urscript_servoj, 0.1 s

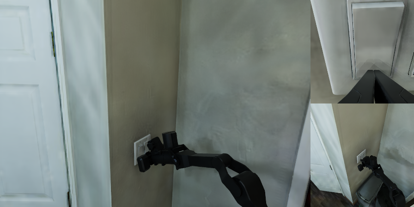R joints -1 135 111 4 -18 -5, 674 39 165, 90 29 -33, 30 -95 -2, 0. Camera -43 465 642, 80 -55 -26, -56 -83 2
servoj([-0.0224, 2.3601, 1.9358, 0.0675, -0.3172, -0.0922])
rq_move(255)

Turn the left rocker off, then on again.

servoj([-0.0282, 2.3113, 1.8801, 0.0753, -0.3198, -0.0921])
